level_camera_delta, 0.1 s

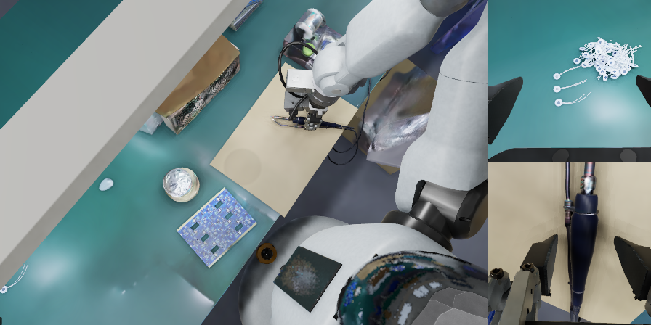R 172 1006 358, -3 100 0, 11 0 99, 51. L -532 806 -122, -43 58 69, 85 2 52, 98. Camera 1032, 0 97 23, 100 0 0

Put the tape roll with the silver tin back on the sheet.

R485464491501493500507
